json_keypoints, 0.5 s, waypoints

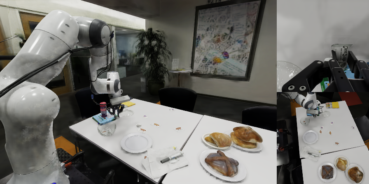R 573 221 52, 3 0 -100, -90 44 -2, 26. Camera -99 -463 534, 78 55 -29, 57 -82 -3
{"arm": {"points": [569.5, 221.1, 172.2, 593.4, 210.9, 52.8, 552.1, 231.0, 51.6]}}

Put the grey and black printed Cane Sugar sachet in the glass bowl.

{"arm": {"points": [450.3, 201.3, 228.4, 458.9, 196.9, 108.4, 440.9, 205.8, 108.5]}}
